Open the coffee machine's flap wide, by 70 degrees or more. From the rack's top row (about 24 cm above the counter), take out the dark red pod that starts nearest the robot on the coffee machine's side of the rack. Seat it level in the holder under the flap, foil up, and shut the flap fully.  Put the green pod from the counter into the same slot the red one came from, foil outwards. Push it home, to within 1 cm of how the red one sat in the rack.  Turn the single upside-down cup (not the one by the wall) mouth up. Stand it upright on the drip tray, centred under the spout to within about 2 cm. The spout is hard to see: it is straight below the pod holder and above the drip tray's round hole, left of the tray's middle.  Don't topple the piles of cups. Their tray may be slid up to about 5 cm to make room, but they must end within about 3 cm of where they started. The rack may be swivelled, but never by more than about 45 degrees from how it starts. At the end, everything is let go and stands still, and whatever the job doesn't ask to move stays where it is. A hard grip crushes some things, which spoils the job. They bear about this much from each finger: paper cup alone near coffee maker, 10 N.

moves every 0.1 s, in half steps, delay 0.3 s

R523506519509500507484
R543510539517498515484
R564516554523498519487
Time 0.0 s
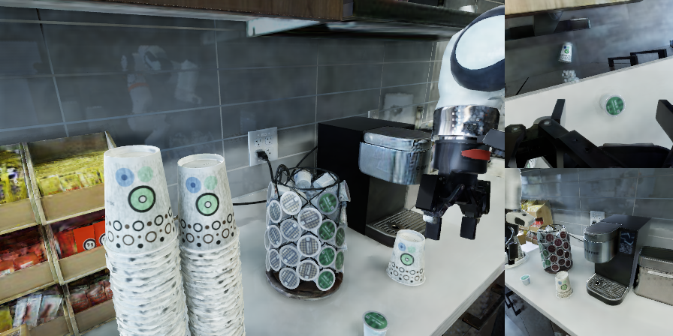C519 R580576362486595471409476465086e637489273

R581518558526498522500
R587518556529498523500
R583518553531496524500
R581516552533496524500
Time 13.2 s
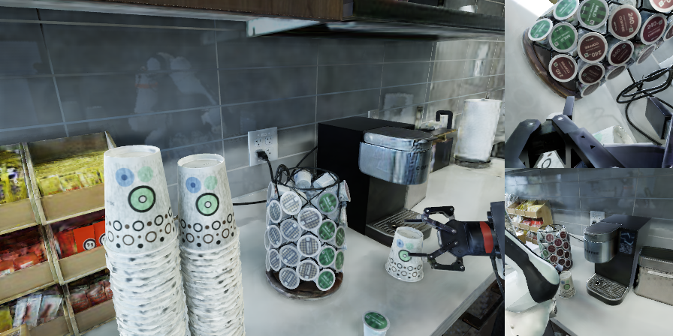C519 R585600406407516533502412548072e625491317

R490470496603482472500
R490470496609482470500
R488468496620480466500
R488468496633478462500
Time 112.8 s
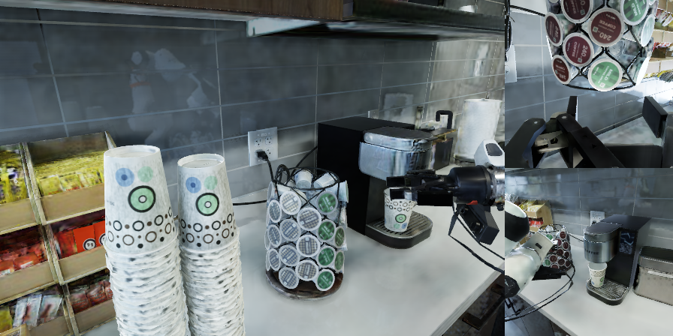C519 R570566403406513531469500405066e639488285

R500502496
hold
hold
hold
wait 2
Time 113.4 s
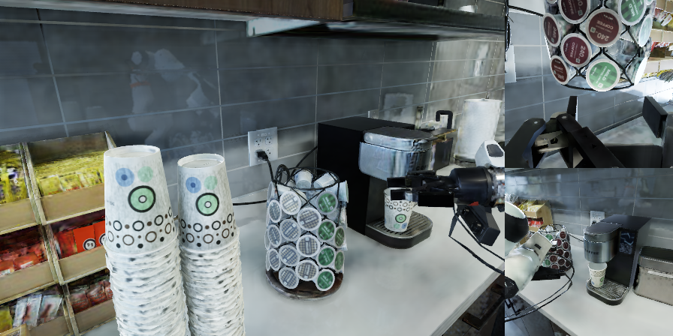C519 R570566402406513531469499405066e640488285

hold
hold
hold
hold
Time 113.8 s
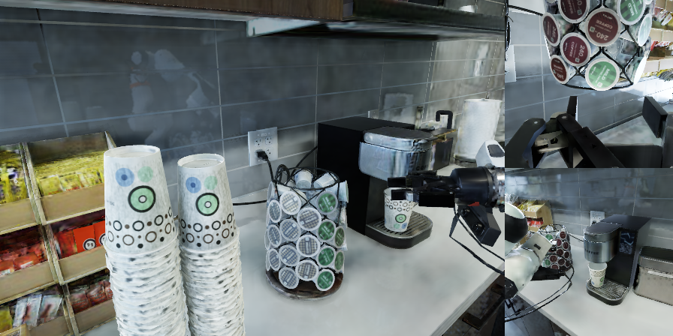C519 R570566402406513531469499405066e640488284

hold
hold
hold
hold
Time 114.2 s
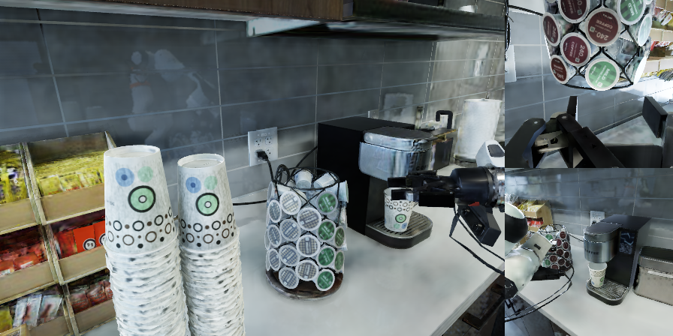C519 R570566402406513531469499405066e640488284

hold
hold
hold
hold
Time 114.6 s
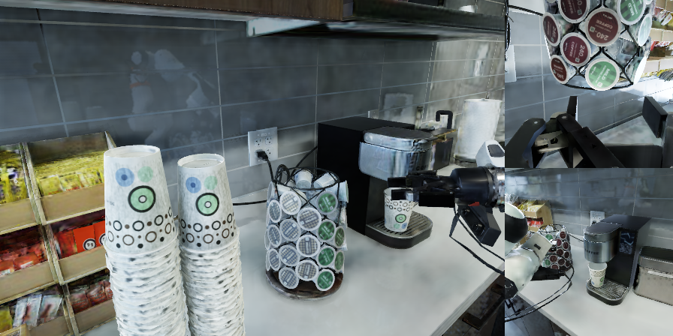C519 R570566402406513531469499405066e640488284

hold
hold
hold
hold
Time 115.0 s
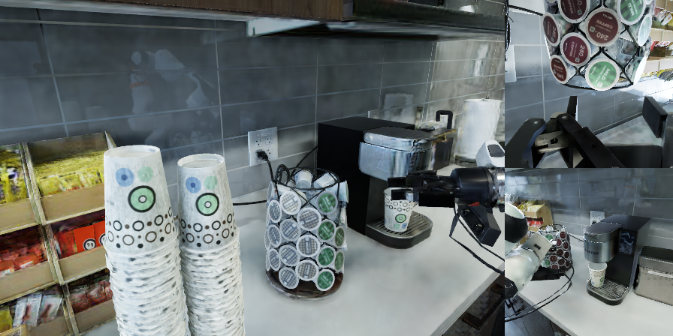C519 R570566402406513531469499405066e640488284

done
